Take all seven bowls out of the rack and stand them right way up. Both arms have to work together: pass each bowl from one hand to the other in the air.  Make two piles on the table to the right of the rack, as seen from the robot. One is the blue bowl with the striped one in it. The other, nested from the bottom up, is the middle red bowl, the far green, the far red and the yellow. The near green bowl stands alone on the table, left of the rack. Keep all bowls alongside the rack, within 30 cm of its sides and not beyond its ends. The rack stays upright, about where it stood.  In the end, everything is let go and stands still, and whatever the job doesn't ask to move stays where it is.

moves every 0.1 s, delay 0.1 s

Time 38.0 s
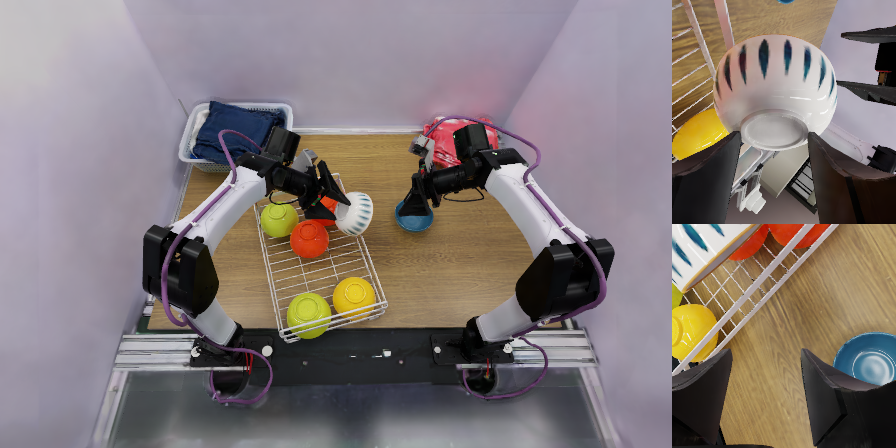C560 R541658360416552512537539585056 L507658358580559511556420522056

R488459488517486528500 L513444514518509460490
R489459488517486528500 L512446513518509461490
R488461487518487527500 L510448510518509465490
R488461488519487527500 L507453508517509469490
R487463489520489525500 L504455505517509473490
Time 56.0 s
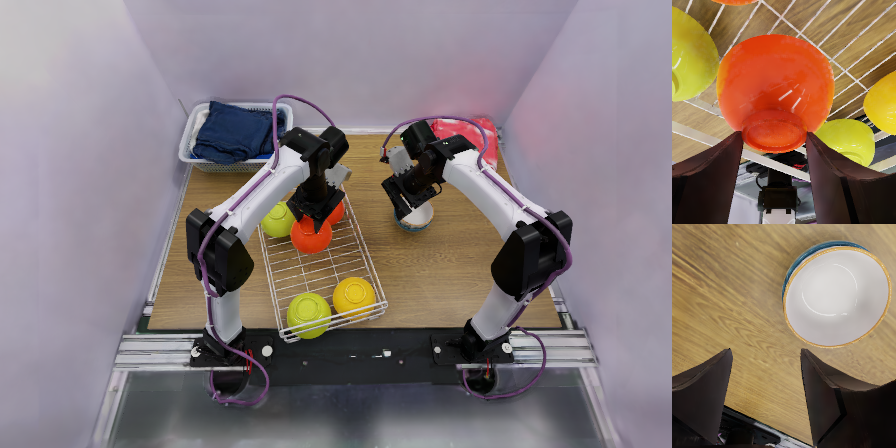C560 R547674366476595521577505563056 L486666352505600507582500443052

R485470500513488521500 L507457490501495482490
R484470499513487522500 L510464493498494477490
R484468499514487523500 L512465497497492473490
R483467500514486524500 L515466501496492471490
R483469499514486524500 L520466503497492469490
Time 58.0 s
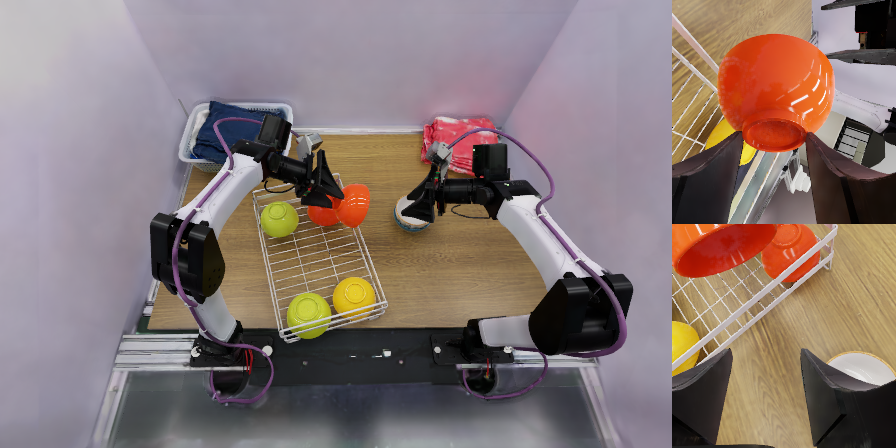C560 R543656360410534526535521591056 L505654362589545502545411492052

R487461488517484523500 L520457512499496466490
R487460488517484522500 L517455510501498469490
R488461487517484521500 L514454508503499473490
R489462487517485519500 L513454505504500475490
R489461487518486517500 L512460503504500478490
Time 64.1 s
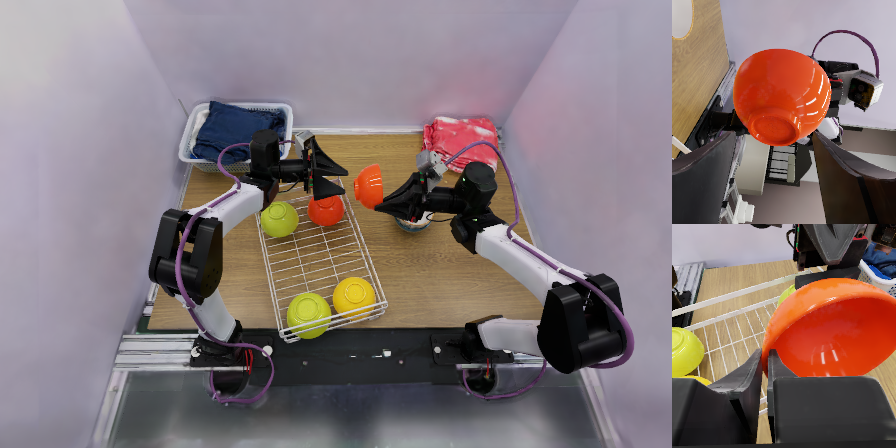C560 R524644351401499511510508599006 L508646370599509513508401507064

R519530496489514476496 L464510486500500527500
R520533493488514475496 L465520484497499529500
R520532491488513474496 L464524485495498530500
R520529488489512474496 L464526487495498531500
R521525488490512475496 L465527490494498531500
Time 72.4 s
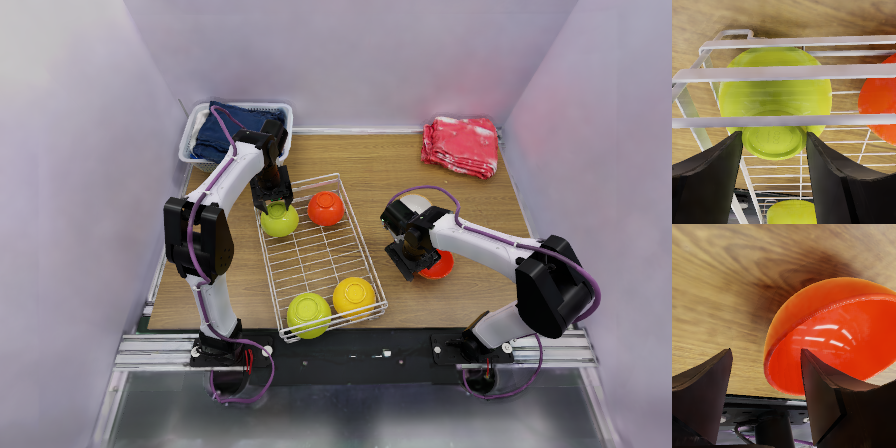C560 R557700332511598515584483551056 L460683373496598517597500524052

R498484499500499501500 L500503500
R496470497501499502500 L500504500
R492456499504497506500 L505499497
R490446500506495510500 L510493493498500501490
R491448498507494511500 L512489491
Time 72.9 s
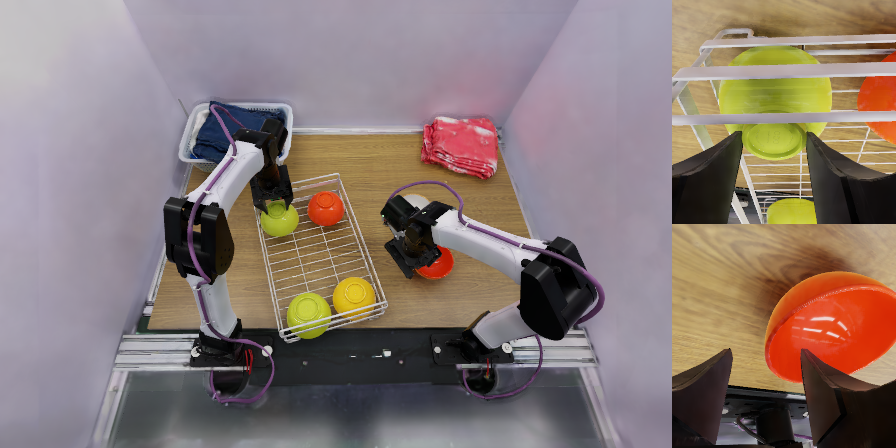C560 R556694332508598516585485551056 L460682373496599516597500524052

R491452499508491513500 L516481487
R491457500508489515500 L516476484
R490462503509487517500 L510466484503498499490
R489464507510487518500 L504457485507498498490
R491471508509489515500 L499460487508497498490
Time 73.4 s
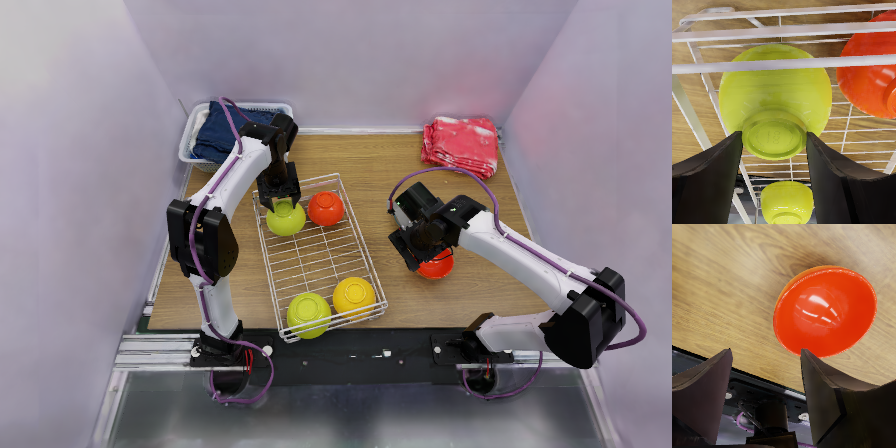C560 R553680333490596525582494557056 L466676370497599516598500522052

R488474510510489516500 L498450489511497497490
R487475511511489516500 L500445491512498496490
R487474512512489517500 L500447491511499497490
R486473513513488519500 L507454490508500490490
R486473513513487520500 L513462490506501484490
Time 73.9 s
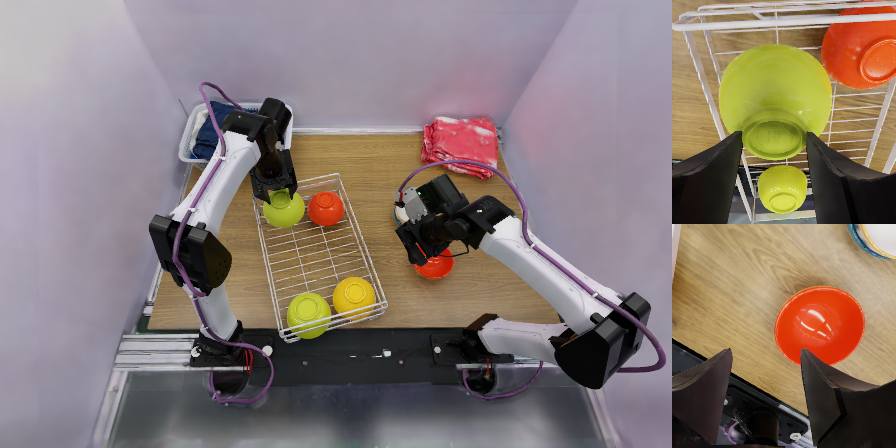C560 R552673335472591531577502564056 L466660369500597526597494523052

R485474513514486522500 L520470491504503477490
R484474512515484523500 L526473493504504473490
R483473512516483523500 L527474496505504470490
R482472512516483524500 L530476499506504469490
R481471512517482524500 L533479500506505468490
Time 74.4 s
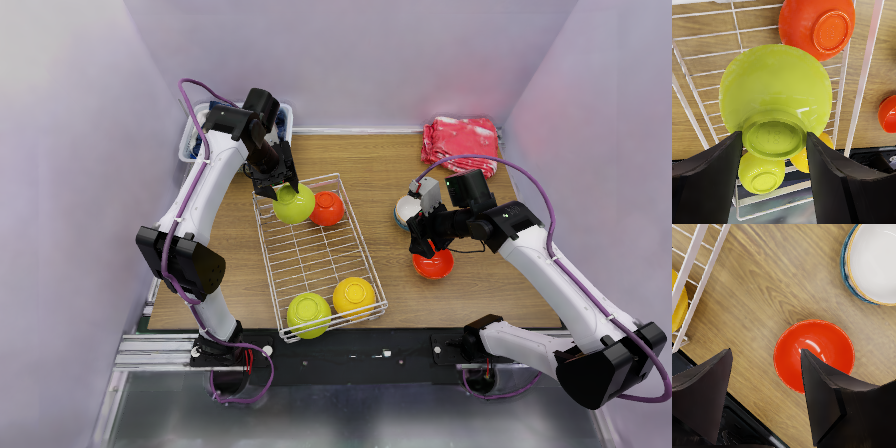C560 R550666340449578537569511572056 L473653366523593527594471520052

R482471512517482524500 L535481502506505468490
R481469511518482524500 L536481504506505467490
R481468511518482525500 L537480505507505467490
R481467510519482525500 L537477505508505466490
R482466509519482525500 L537476504508505465490
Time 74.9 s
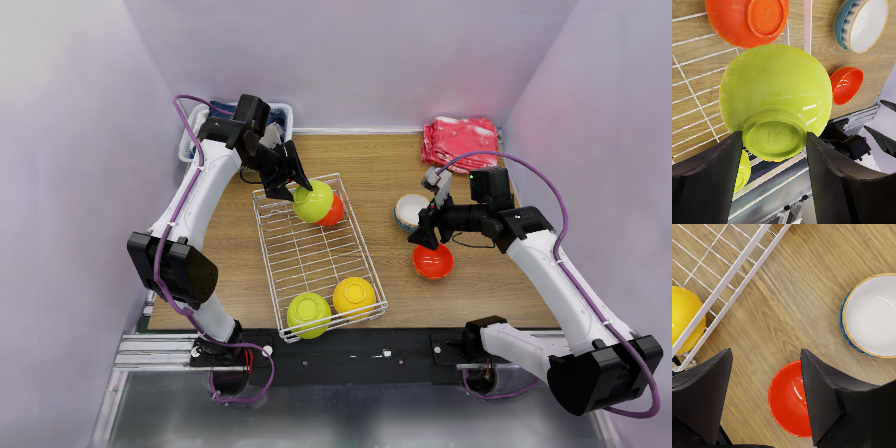C560 R547661345427557537555517581056 L483652366552582526581444517052

R482465508520481525500 L537474504509505465490
R482465508520481525500 L536473505509506464490
R482466508519482524500 L536472505509506464490
R482467508518482524500 L535470504510506464490
R483467507517483524500 L535469503510507464490
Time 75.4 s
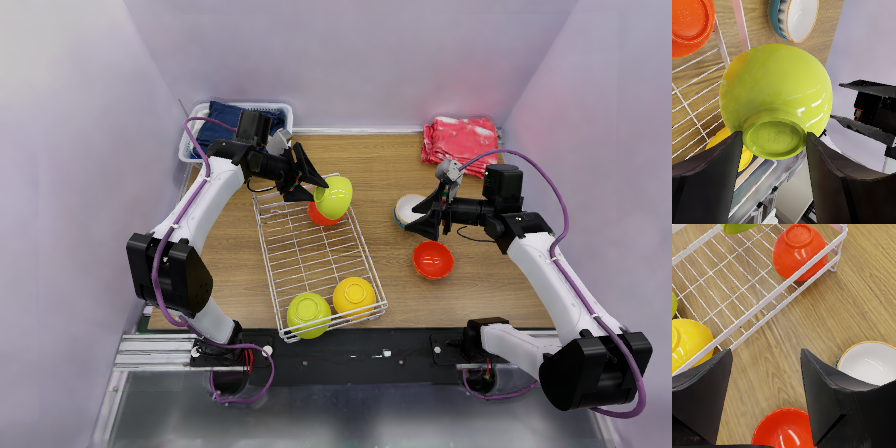C560 R544653349410529533539515591056 L494652367576560525558420515052

R484467506517483523500 L535467501511507464490
R483467504517484521500 L534465500512508464490
R483466503517485520500 L535464497512509465490
R477468500516488516500 L531463495512509469490
R471470498514490513500 L526465495512508472490
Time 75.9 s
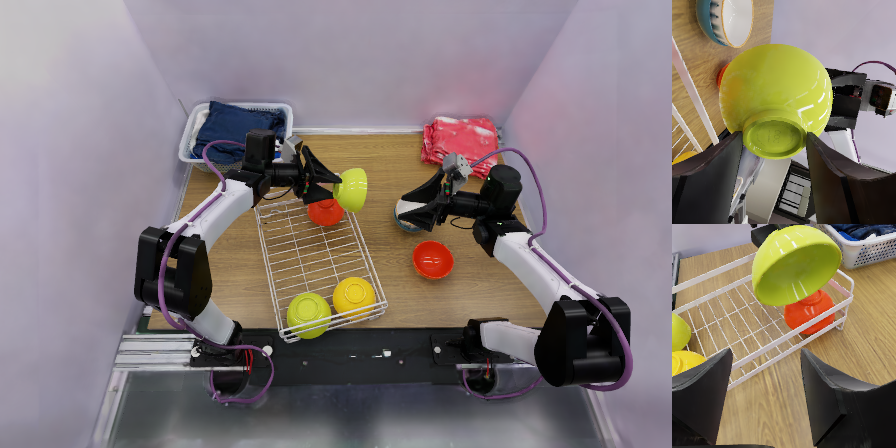C560 R539648354403502523523512597056 L504650370592530526527405513052

R474474494512493509500 L517474495510507480490
R476479493509496505500 L513483494508506483490
R480484496506500503500 L511486493507506485490
R479489499504501502500 L511488491506506486490
R485490501504502502500 L509491491505505490490
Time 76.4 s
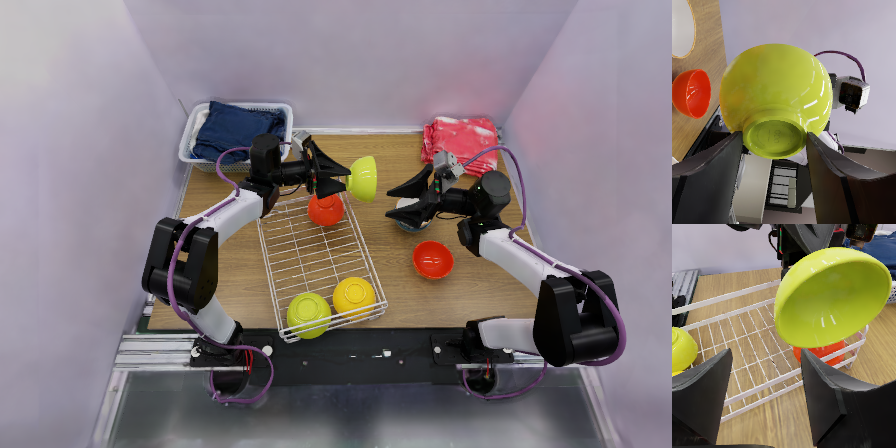C560 R531644353401493513513506599056 L510645371596510525508401506052

R488490504504503502500 L505491490505504493490
R489490505503503501500 L502492490505503495490
R487491504503503501500 L501495490505503497490
R487491504503502501500 L501497490504503497490
R491491505504503501500 L501498490503503498490
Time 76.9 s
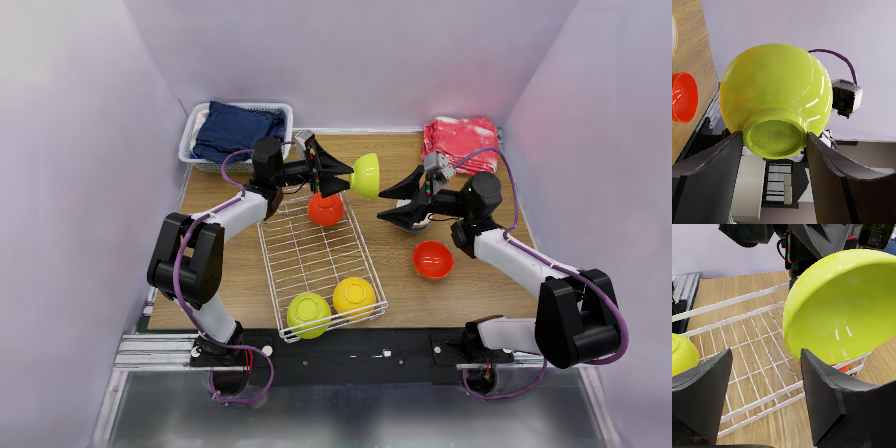C560 R526644352401493513512506599056 L512643371597503523502400505052

R491490505504502501500 L501498492503503498490
R490490505504502501500 L501496494503502498490
R490490504504502501500 L500495497503501499490
R492490504503502501500 L500497499
R495490504503502501500 L500498500
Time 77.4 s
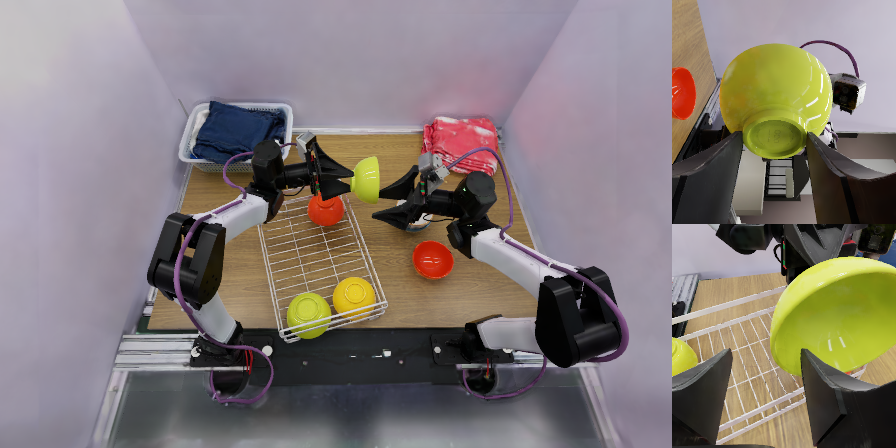C560 R523644352401493513513506599056 L512643369598500520500400503052

R496490504503502501500
R496489504504501501500
R496489504504501501500
R497491503504501501500
R498495502
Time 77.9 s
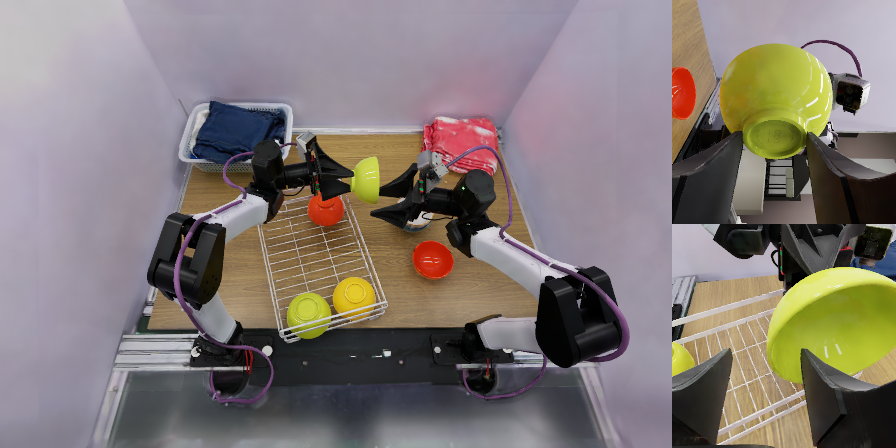C560 R522642352401492514514504599056 L512643369598500520500400503052

hold
hold
hold
hold
hold
hold
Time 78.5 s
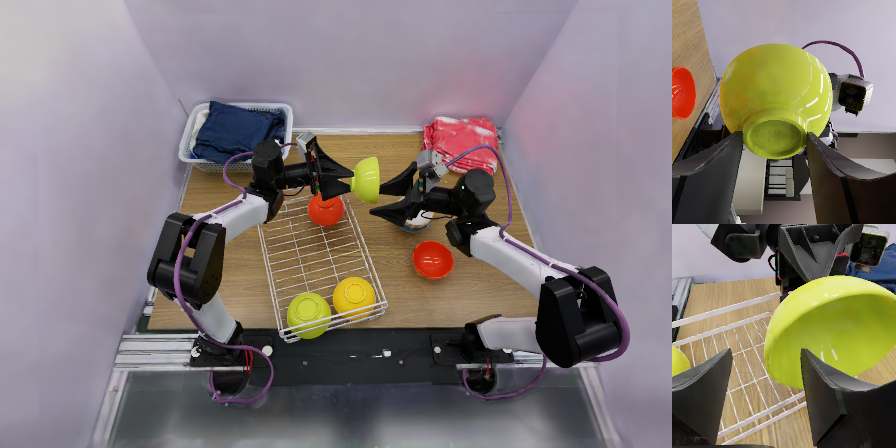C560 R521642353401492515515503599056 L512643369598500520500400503052

L500498500
L500498500
L500497500
L499498501
L499499501
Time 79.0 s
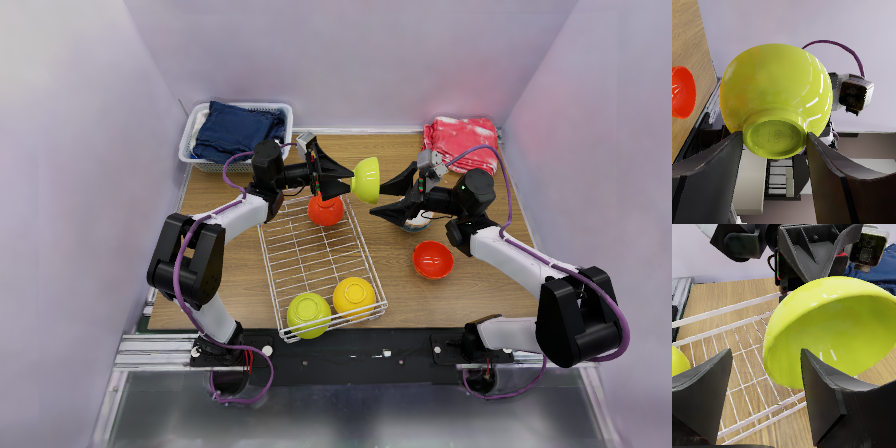C560 R521642353401492515515502599056 L512643368598501520500400503052

L500499501
hold
R500500499500500500460
R500500499500500500460
R500500499500500500460
R500500499500500500483
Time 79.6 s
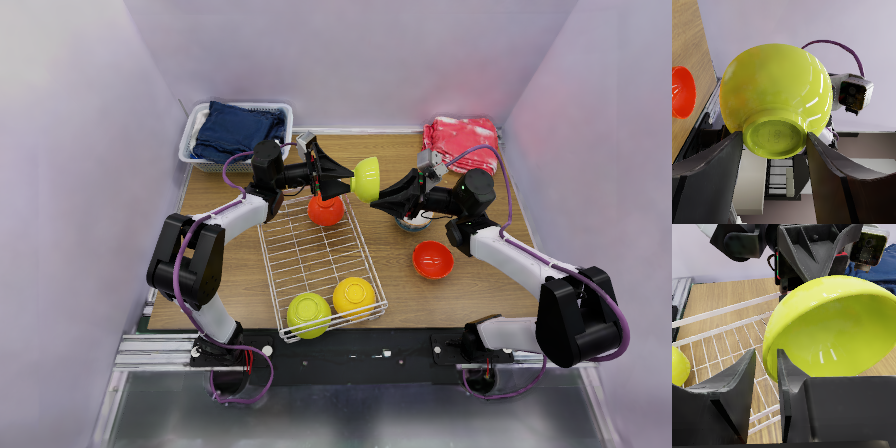C560 R521642353401492515515502599014 L512643368598501520500400502052

R500500499500500500489
hold
hold
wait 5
L500499500501500500514
L500499500501500500513
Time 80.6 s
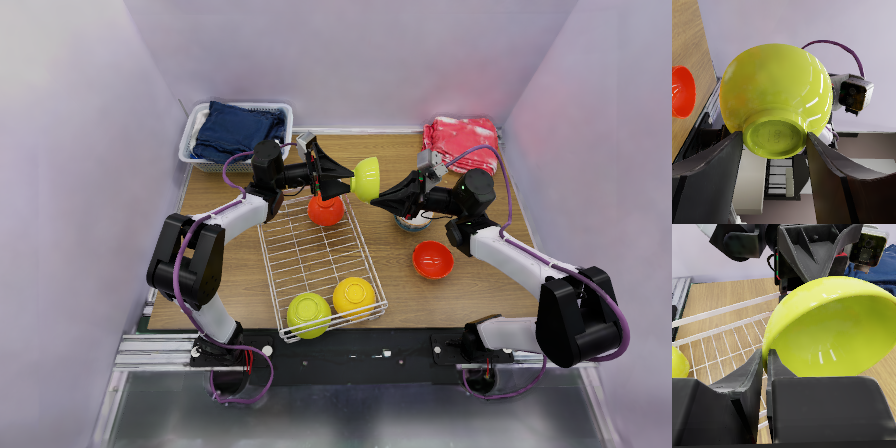C560 R521642353401492515515502599005 L512643368598501520500400503052

L500499500501500500512
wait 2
L499502500
hold
R506504497497503495496 L490504501500499505500
R510509495494506489496 L481507503500499510500
R515513493492509483496 L478510505500498517500
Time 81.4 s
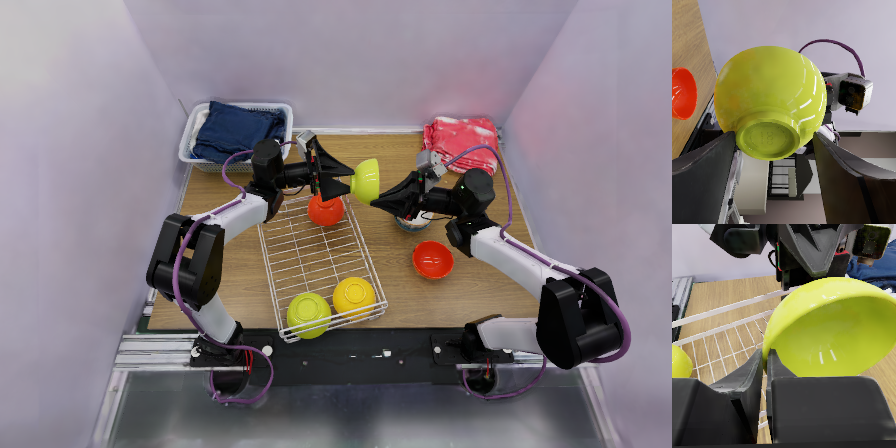C560 R522642352401494516515505599005 L512643368598502520502400501064

R517516495490512479496 L477512508501498522500
R518522498489513477496 L481520506499499526500
R519528497487513476496 L485530504496499529500
R519532494486513475496 L486538503493498531500
R520530493486512475496 L485543504492496532500
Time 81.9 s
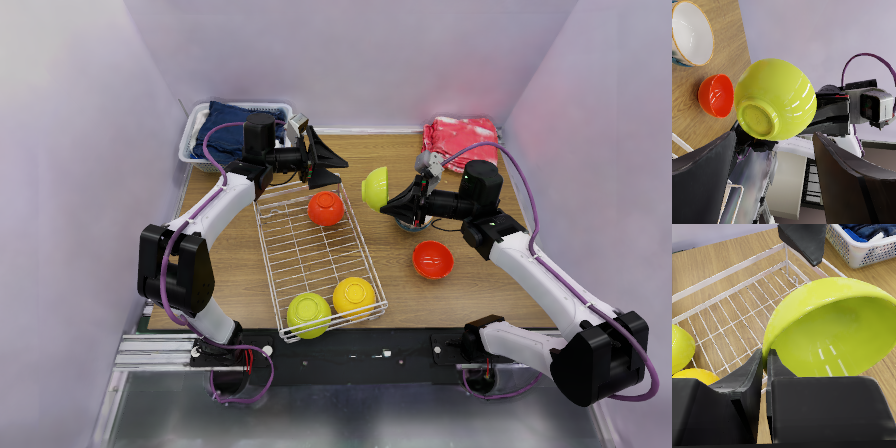C560 R527645349406517528531511595005 L506639372594522525524404490065

R521526492488512475496 L486548505491496533500
R522522492489511475496 L487552505490496533500
R522521492489511475496 L488551505490496533500
R522519491489511476496 L490548502491497533500
R522519492489512476496 L490545502492497533500
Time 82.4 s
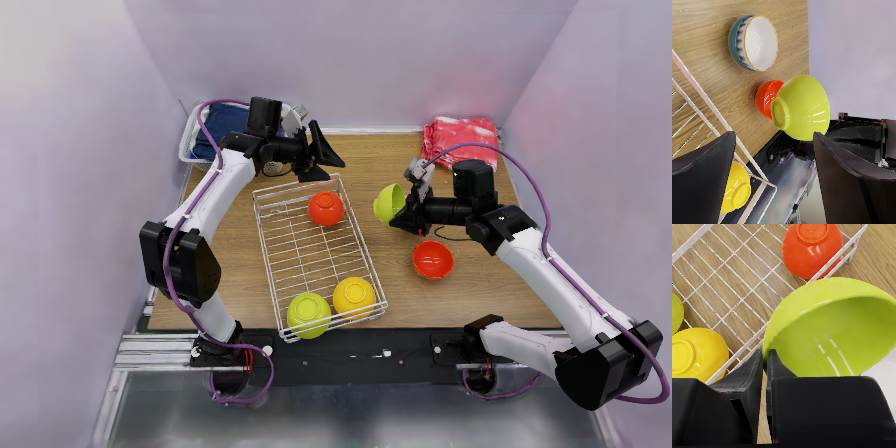C560 R533654345420548535547515587005 L502644377580551532556418491065

R522521493489512476496 L489544502493497533500
R522523494488512476496 L487544503493496533500
R523523495488513476496 L486544503493496533500
R523522495487513476496 L486544503493495533500
R523521494487514476496 L485545503493495533500
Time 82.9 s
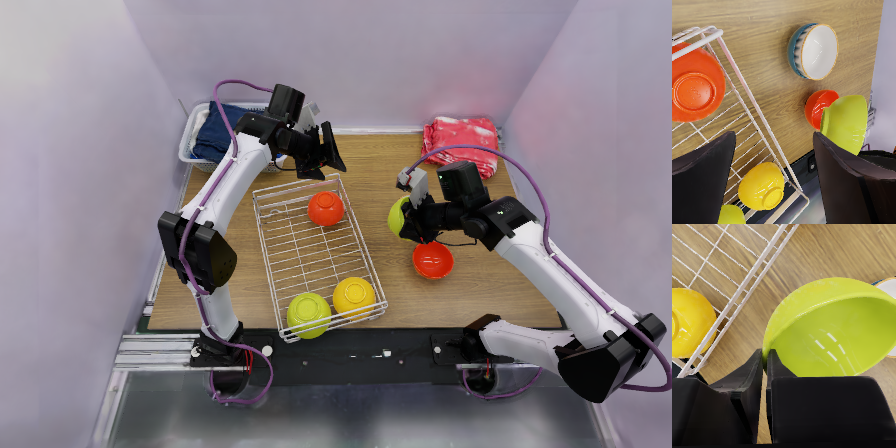C560 R540660341442573536561510578005 L501650380558573536580441491065

R522520494488514477496 L485546502493495533500
R522520493488514477496 L484546502494495533500
R523520493488514477496 L483546502494495532500
R523519494488514477496 L483546501494495531500
R523520493488515476496 L484544500494495528500
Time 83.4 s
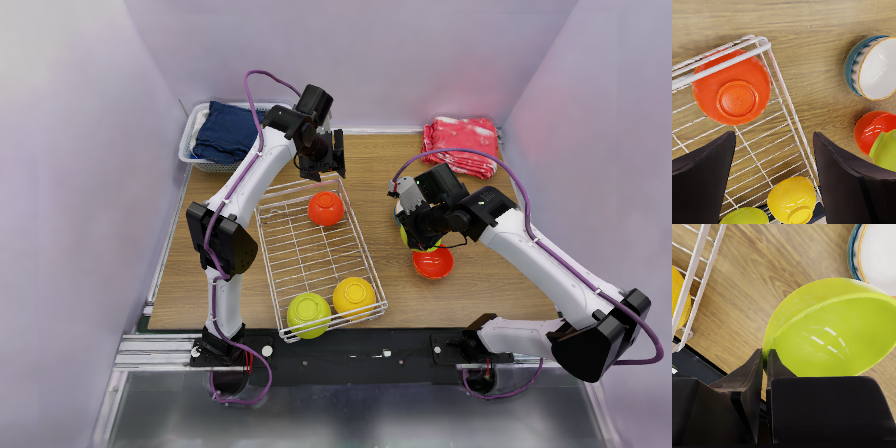C560 R546667338468590530573503568005 L500659383529587539595470494065

R523520492487514476496 L485542499495496525500
R517514494491511482496 L487534497495497519500
R516513495492510484496 L488530497495497515500
R515511495493509485496 L490527498495497512500
R514510496493508486496 L491527498495498511500
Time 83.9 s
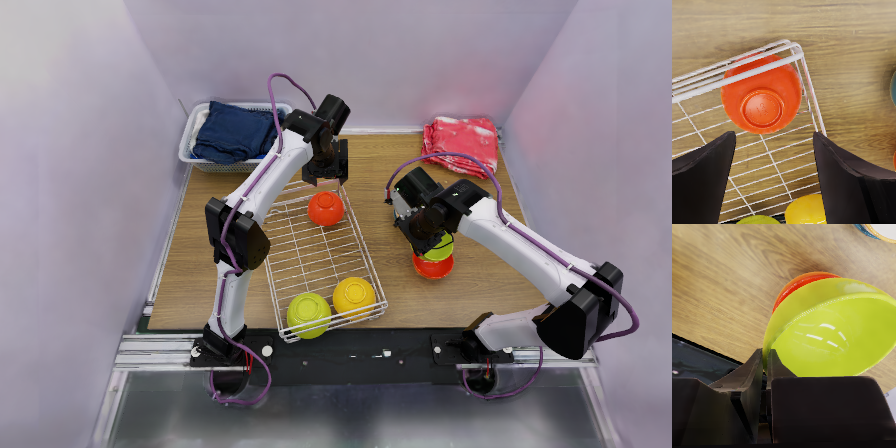C560 R551674335492597522581493559005 L497666384511591540599490497065

R512511497493507487496 L494526496494498509500
R512509497494506488496 L495524495494499508500
R511508497495505489496 L496523495494499507500
R509506497496504490496 L496522495493499506500
R508507497496504490496 L496522495493499506500
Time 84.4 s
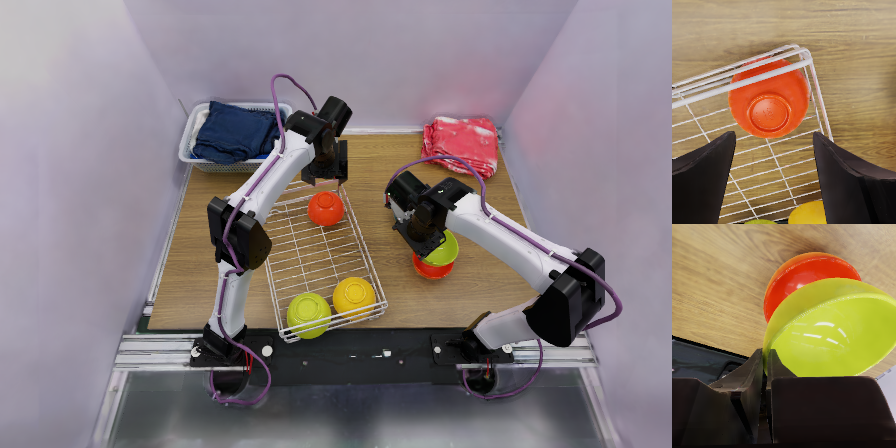C560 R554677334504599516584488554005 L496667385507591542600494497065

R509508497495504490496 L496522494493499506500
R508507498496504491496 L497520494494499505500
R508505498496503493496 L497511495496499503500
R507502498497502494496 L498504497
R507501498497501495496 L498502498
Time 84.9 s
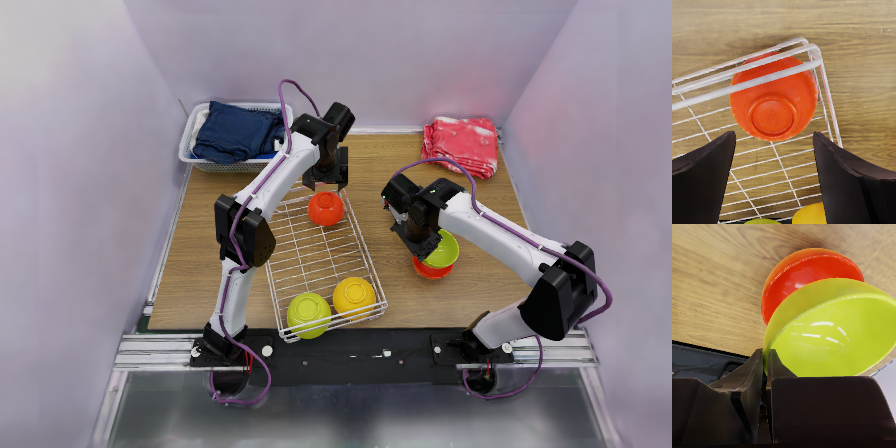C560 R554679334509599514585485551005 L496672384503593537600498498065

R507501498497501495496 L499502499
R507501498497501495496
R506501499498500495496
R504500500499500497496
R503499500
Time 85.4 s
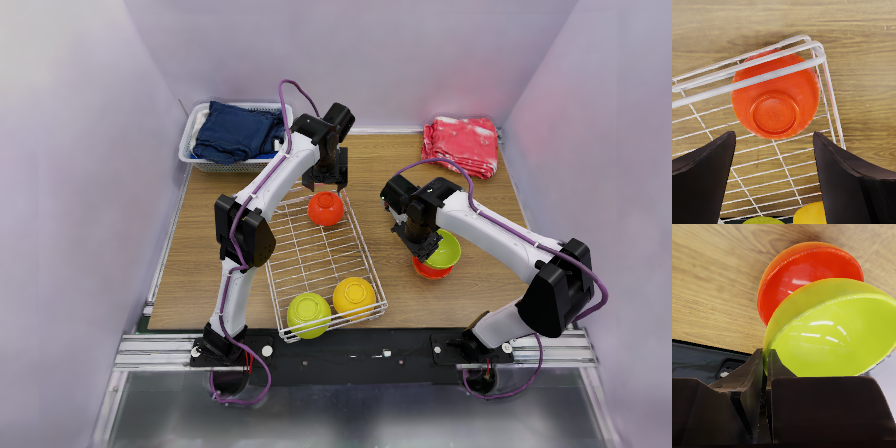C560 R556680333513598512584483551005 L495672384502593536600499498065

hold
hold
hold
hold
R495510507503500503496 L501509503
R492518511505500504496 L503514506501500498500
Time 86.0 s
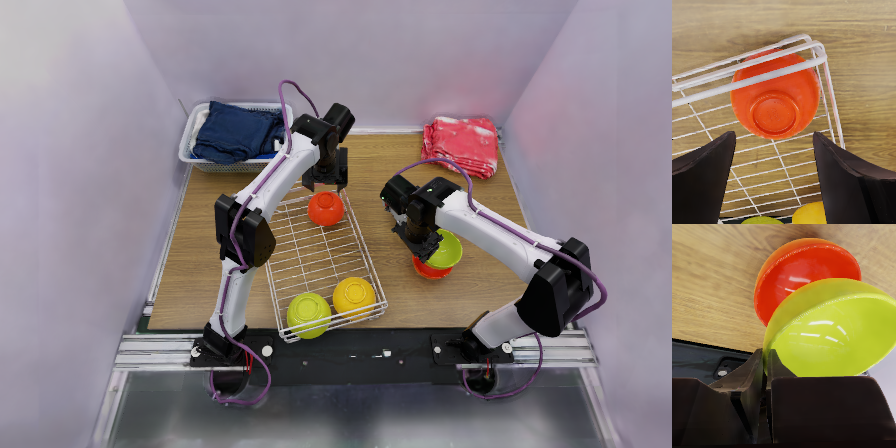C560 R556680333514598512584482551005 L495672383502593536600499498065

R491522513506500505496 L505515508
R495526507503500504496 L505514508501500497500
R498524503 L505508508502500497500
R500522500 L504509505501500497500
R501520499500500501496 L503510503
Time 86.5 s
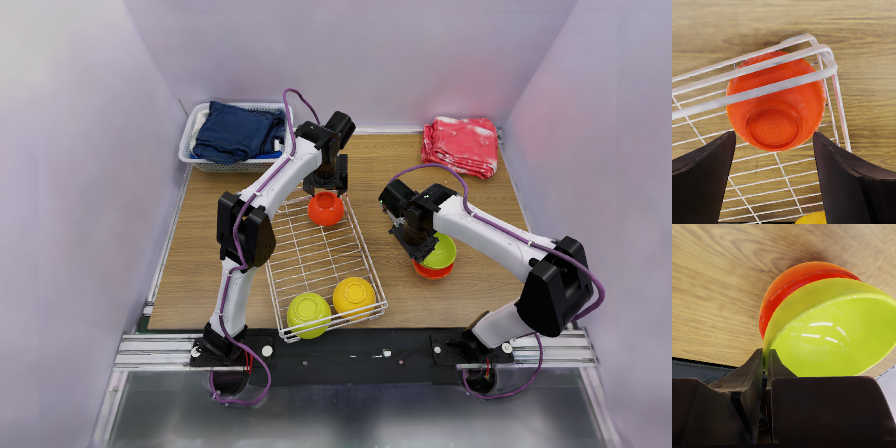C560 R555686335511598515585483550005 L495679383500594533600500498065

R500516499 L504506503
R501513498499500500496 L504502503501501497500
R503513496 L504498503501501497500
R505514494498499499496 L503498502
R506515492497499499496 L502500501500501498500
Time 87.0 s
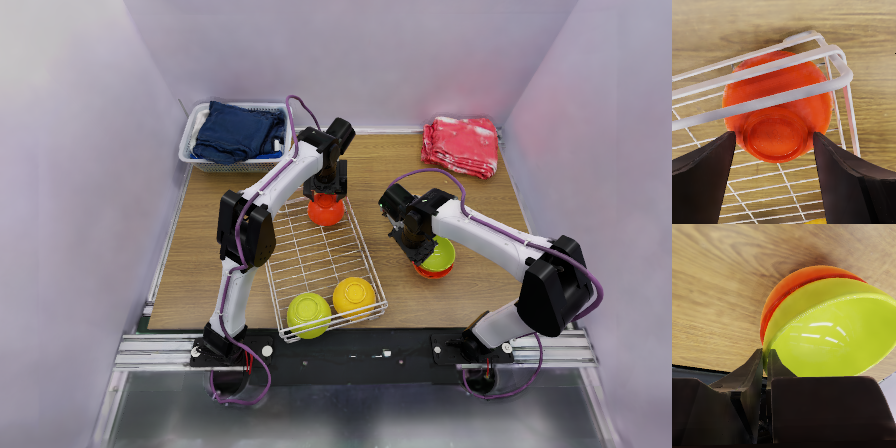C560 R555688335511598515585483550005 L495683382499595532600502499065

R504512494 L502500501
R502509496 L502498501
R502508498 L502498501
R502507498 L502498501
R502507497 L502498501
R502507497 L503498501
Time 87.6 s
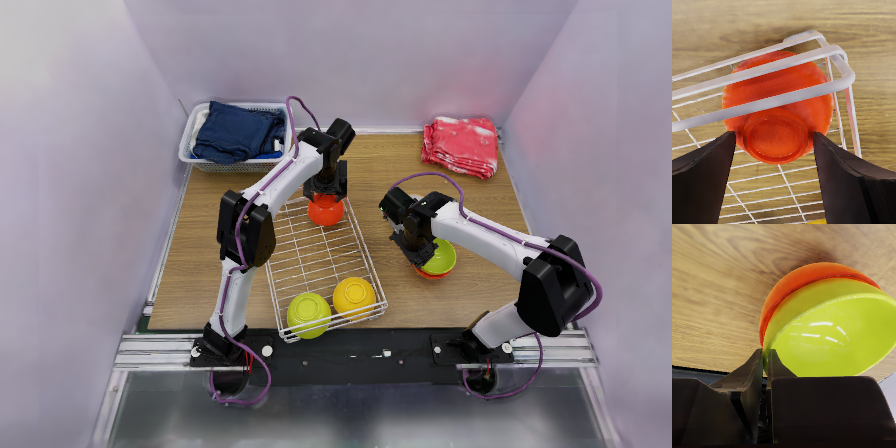C560 R556690334512598514585482550005 L495684382499595531600502499065

R501506497 L503498501
R500503499 L503498501
L502498501
L501498501
L501498501
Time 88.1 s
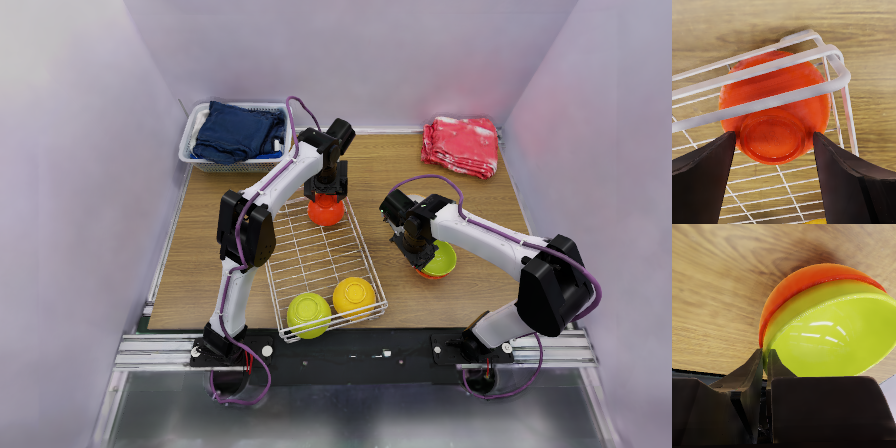C560 R557692333513598513584482551005 L495684382500595531600501498065

L500498501
L500498501
L500498501
L500498501
L500498501
L501498501
L500498501
L500498501
L500498501
L500498501
L500498501
L500498501
L500498501
L500498501
L501498501
R500499500500501500540 L500498501500499499475
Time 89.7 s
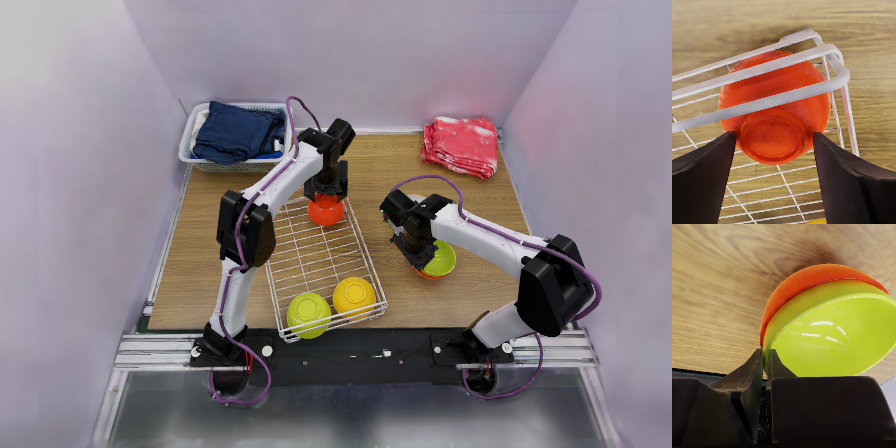C560 R557692333512598513584483551005 L495684382500595531600501498065

R500500500500501500540 L500498501500499499475
R500500500500501500540 L501499500500499499480
R500500500500500500515 L501502499499499500488
R500500500500500500511 L500502499499499501488
R500500500500500500505 L500502499499499501488
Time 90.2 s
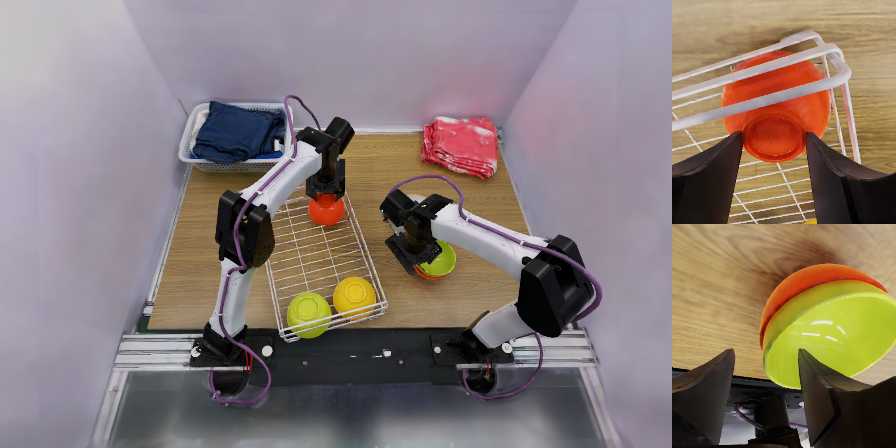C560 R557692333512598513584483551054 L495683383501595532600499497052

L500502500
hold
hold
R498485499 L500502499
R495471498501499501500
R492457499504497506500 L499495495498500501490
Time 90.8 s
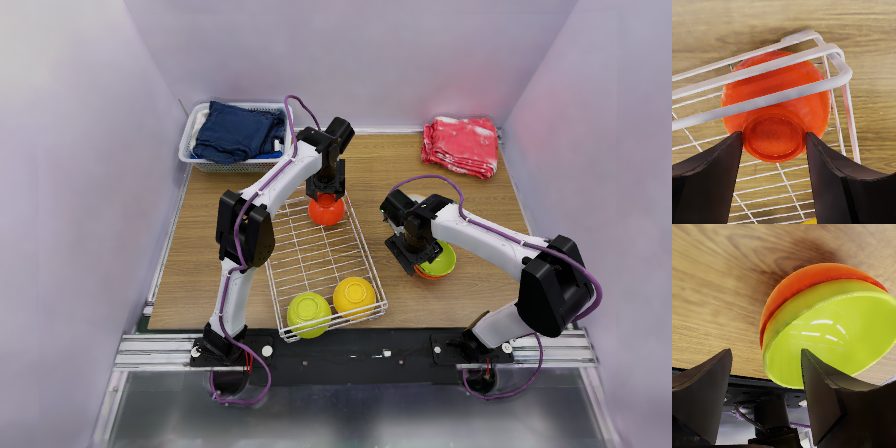C560 R557692333512598513584483551056 L495683383501595532600499498052

R489449501506496510500 L497488490497500502490
R489453498506494510500 L496485487496500502490
R488459500506492512500 L493478482496501503490
R488465502507489514500 L491475478495501503490
R487470504508488516500 L491465478499501501490
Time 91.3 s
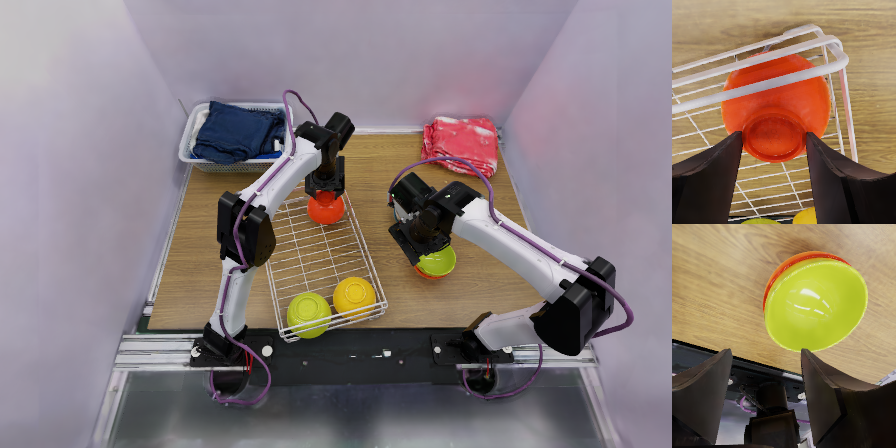C560 R554676334501598521585488551056 L495679382501595531600500499052

R486472507510487517500 L492456480503501499490
R487478510509489515500 L494457483505501498490
R485482513509489515500 L495445485508502496490
R484484514509489515500 L495437486511502494490
R484486514509490515500 L494438486511501494490
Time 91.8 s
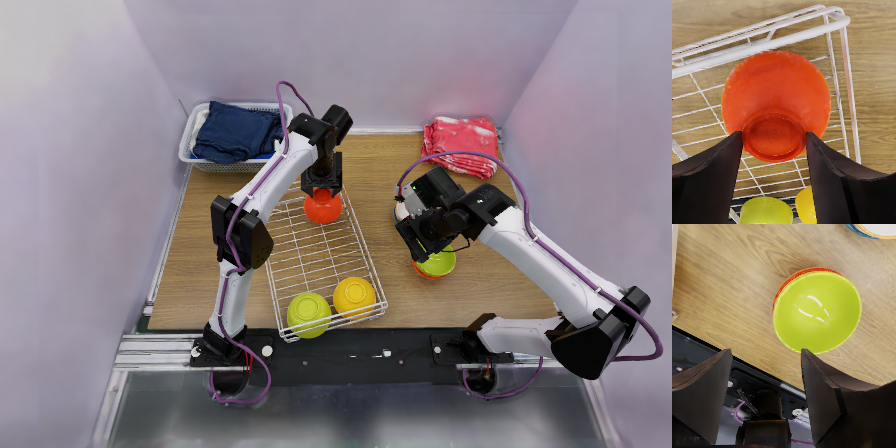C560 R552667334481594529580498560056 L493669378501595531600499500052

R484485514511488517500 L497446484508502488490
R484485514512487519500 L501455484504502482490
R483484515513486520500 L505465486501502477490
R481482517515485522500 L507472488500502474490
R479481517515484523500 L509478493500502472490
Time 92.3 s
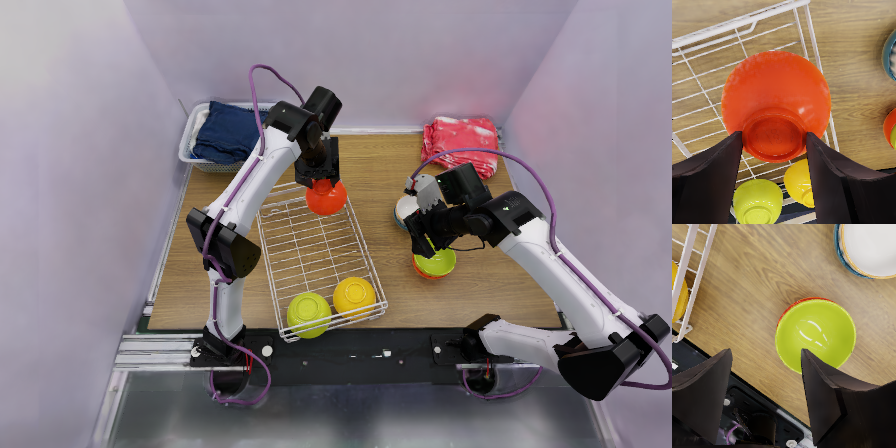C560 R551662336463586535575505566056 L494655374514592537599486498052

R478481517516483523500 L514479494501503470490
R478479517516483523500 L518477495502504468490
R477478517517482524500 L520475496503504467490
R478477517517483524500 L521474497504504467490
R478477516518482524500 L521474497505504467490
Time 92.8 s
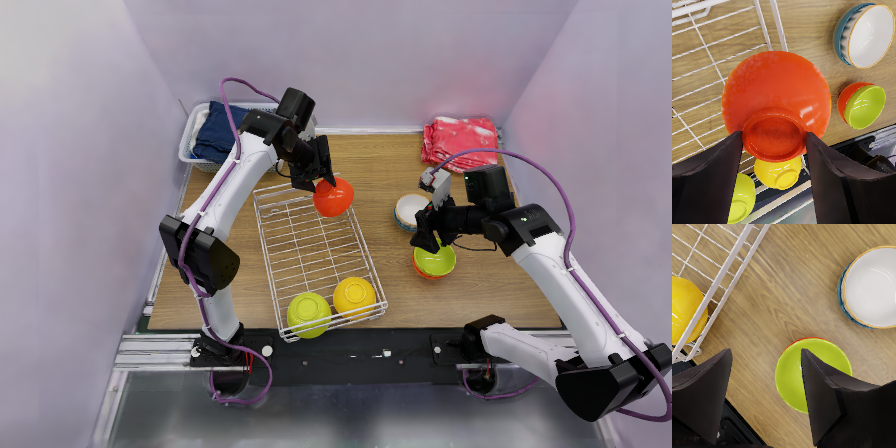C560 R548658341438567541564513576056 L496653372542585532589455502052

R478475515518482524500 L522474497505504466490
R479474515519482524500 L522473496505504466490
R480472514520482524500 L521472497506504465490
R480472513520482524500 L521471497506504465490
R480471512520482524500 L520470496507504465490
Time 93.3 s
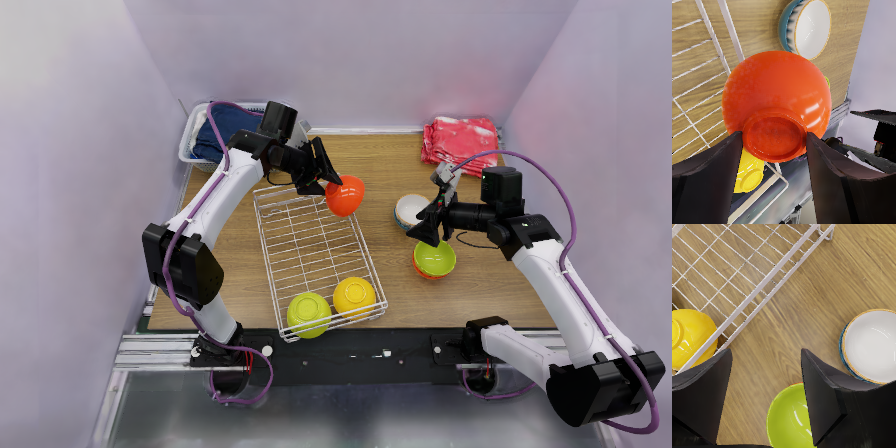C560 R545654345419543540550516585056 L501652370567568530570429506052

R480470511520482524500 L520468496507504465490
R481470511519483524500 L519468495508505465490
R482472511518484523500 L518466495508505465490
R482474510517485521500 L516466495509505466490
R482474509516486520500 L514465494509504466490
